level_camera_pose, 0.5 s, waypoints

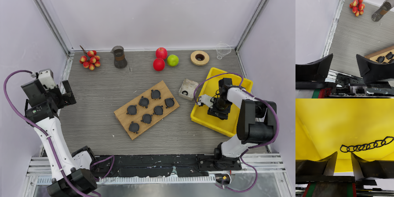R 382 921 431, 2 100 9, 29 -10 95, 50. L -395 698 404, -20 63 75, 95 -5 30, 84. Camera 951, -2 87 50, 100 2 0
R596730358502600509529490595050 L401674351480563575595495530084

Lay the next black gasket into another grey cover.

R596733358502600508529492595050
